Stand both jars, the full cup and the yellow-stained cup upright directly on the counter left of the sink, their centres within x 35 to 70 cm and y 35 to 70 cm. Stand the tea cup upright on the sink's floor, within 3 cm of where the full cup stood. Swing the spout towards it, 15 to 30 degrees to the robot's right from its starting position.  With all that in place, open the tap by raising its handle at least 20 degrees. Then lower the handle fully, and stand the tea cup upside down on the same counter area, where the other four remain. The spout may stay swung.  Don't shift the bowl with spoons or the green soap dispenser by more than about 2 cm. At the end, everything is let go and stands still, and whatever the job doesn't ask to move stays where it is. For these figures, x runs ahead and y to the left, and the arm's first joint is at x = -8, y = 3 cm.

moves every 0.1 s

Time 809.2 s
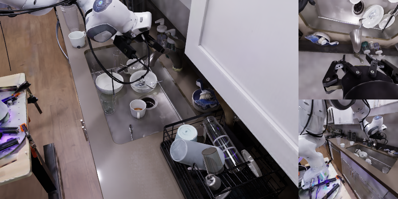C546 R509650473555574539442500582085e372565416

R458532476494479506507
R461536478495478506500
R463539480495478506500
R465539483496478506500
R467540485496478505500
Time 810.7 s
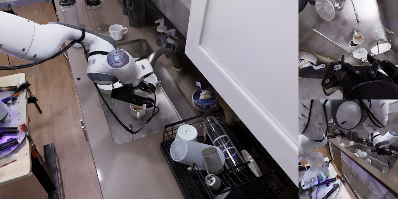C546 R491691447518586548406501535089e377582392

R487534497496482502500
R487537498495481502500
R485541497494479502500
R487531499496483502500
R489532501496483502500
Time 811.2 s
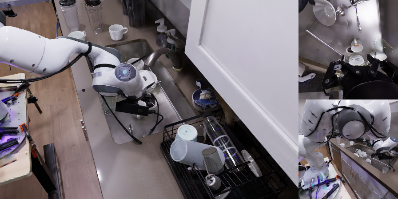C546 R489706444510588546402501520089e382590391

R489530503496483502500
R489530503496483502500
R490527505496484501500
R491521504497486501500
R491516505498487501500
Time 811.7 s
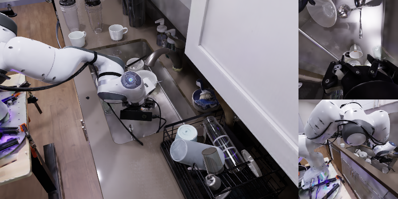C546 R488717443505590543400501508089e386597392

R491512506498488502500
R491509506498489502500
R491507506498490501500
R491506507498490501500
R490506506498490501500
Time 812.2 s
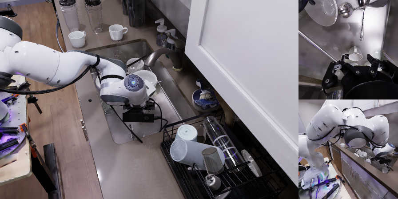C546 R488722444502591542400501502089e388601393

R490506506498490502500
R491503505498491502500
R491500505498492502500
R491498504499493501500
R491497504499493501500
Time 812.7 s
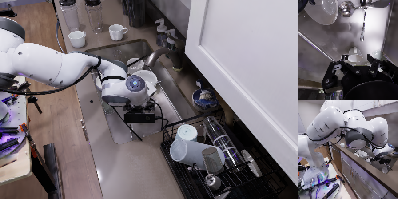C546 R488724445501591541400501500089e389603394

R490496503499494501500
R490496504499494502500
R491496503499495502500
R494496502499496501500
R496495500
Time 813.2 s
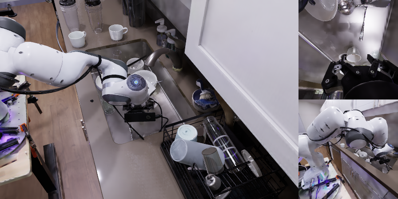C546 R486724446498591541400500494089e389602395

R497495499
R497496498
R497498499
R497499500
R497500502
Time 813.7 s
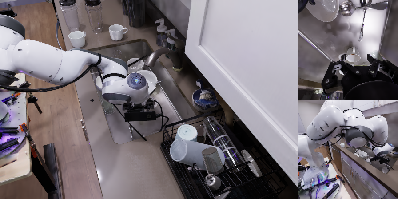C546 R486723445498592540400500494089e389601395

R497500502
R498500502
hold
hold
hold
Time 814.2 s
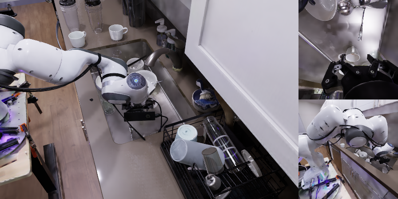C546 R485723446497591540400499494089e389601395

hold
hold
R501513502500501500460
R501525504500502500460
R502535507500502499460
R504539510501503499470
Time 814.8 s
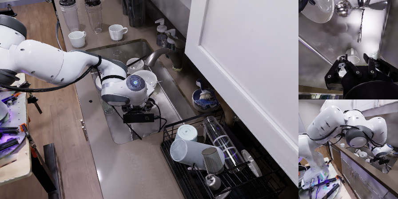C546 R483728445496592539400499494060e389602396

R506535511502503499480
R508531511502502499490
R511526510502502498500
R512522510502502498500
R512518508501502498500
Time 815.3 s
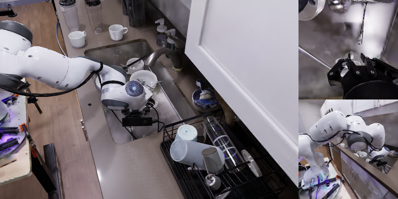C546 R482736448496592540400498495045e391607397

R512517508
R512517507
R512517508
R511518508
R511519508
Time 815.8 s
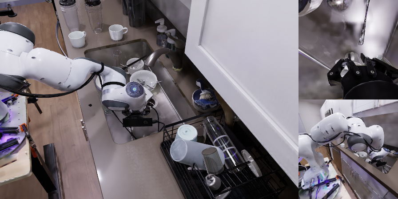C546 R482738449496592539400498495045e392609398

R511517507
R511515506
R511512505
R510511504
R510510504
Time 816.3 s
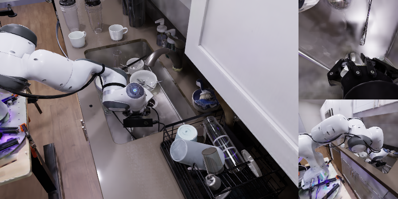C546 R483740450497592540400499495045e393611399

R508509503501501499460
R506507503501501499460
R504504501500500499460
R502501501500500500468
R501498501500500500479
